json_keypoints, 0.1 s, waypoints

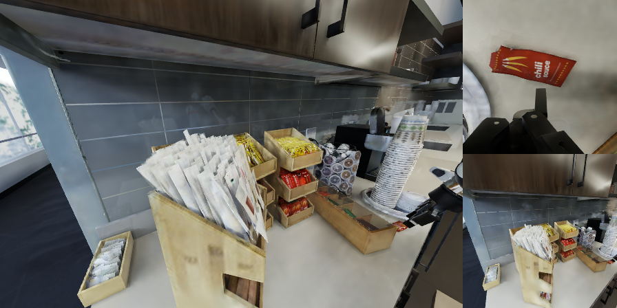R 253 -316 69, 39 0 -92, -1 100 -1, 56. Camera 240 454 494, 80 -50 -32, -54 -84 -4
{"arm": {"points": [206.6, -315.2, 179.0, 253.7, -353.3, 68.7, 253.0, -277.7, 68.3]}}

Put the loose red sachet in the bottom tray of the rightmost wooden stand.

{"arm": {"points": [211.2, -297.9, 175.0, 242.6, -348.3, 64.0, 267.5, -276.4, 64.5]}}
